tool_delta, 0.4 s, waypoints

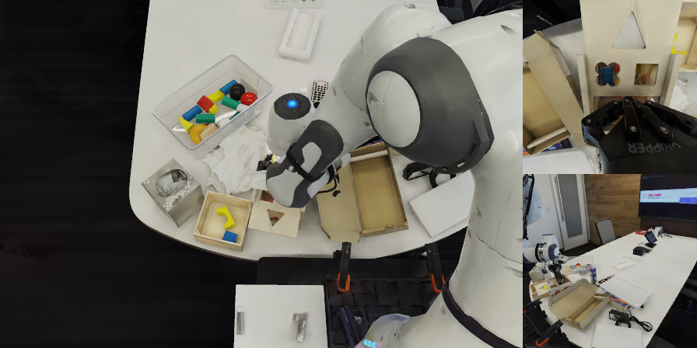R 62 895 420, 0 100 -1, -98 0 21, 1. Camera 1008, 1 89 45, 100 -1 0

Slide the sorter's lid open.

R554493488500500500499
